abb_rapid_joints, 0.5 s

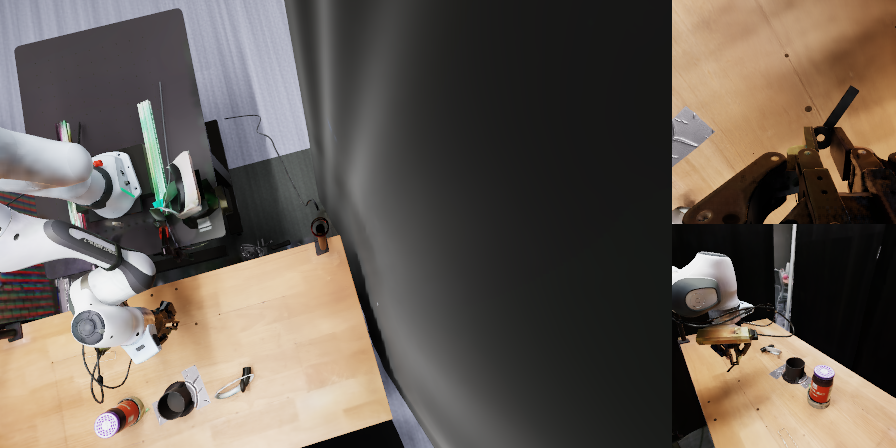R joints -6 2 27 -148 3 157 -47, 440 176 118, 8 8 -99, -90 44 -4, 18. Camera 452 654 1256, -18 4 -98, 21 98 0
MoveAbsJ [-6.1,2.3,27.2,-147.8,3.5,157.5,-46.9], vmax, fine, tool0;
g_MoveTo 17.5;

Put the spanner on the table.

MoveAbsJ [-7.4,19.4,18.1,-120.6,-2.4,149.8,-29.6], vmax, fine, tool0;
g_MoveTo 0.0;
